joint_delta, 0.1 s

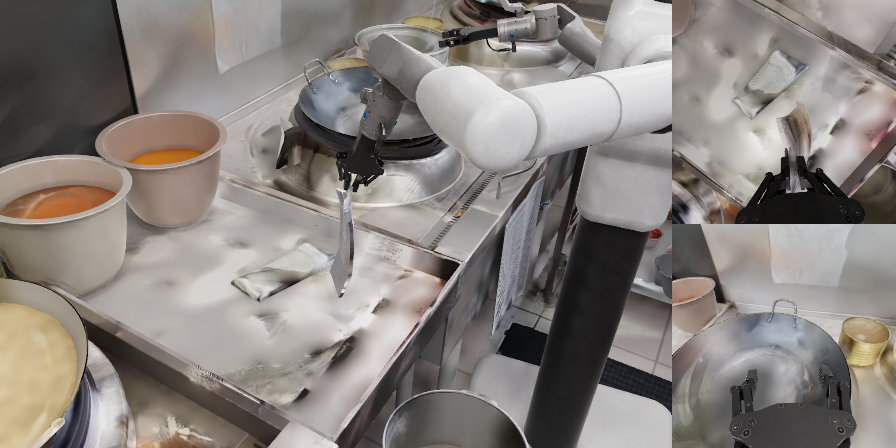R joints -12 36 37 -98 29 30 37, 489 -480 347, 95 18 -24, 18 -98 -2, 72. L joints -97 54 101 -108 -58 66 -19, 462 204 273, 34 -8 -94, -85 -44 -27, 9. Camera 69 1132 875, 34 -75 -56, -91 -42 0

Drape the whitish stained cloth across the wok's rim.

L427453530505563468417491
